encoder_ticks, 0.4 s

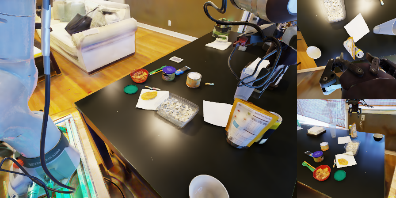R joints -19 29 -6 -86 5 116 60, 648 -281 262, 5 1 -100, 100 6 5, 88. Camera 141 -406 573, 40 64 -66, 84 -55 -2
1830,2374,1979,1074,2109,3373,2733,88

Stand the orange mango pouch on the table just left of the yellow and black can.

1833,2377,1977,1083,2107,3368,2738,88
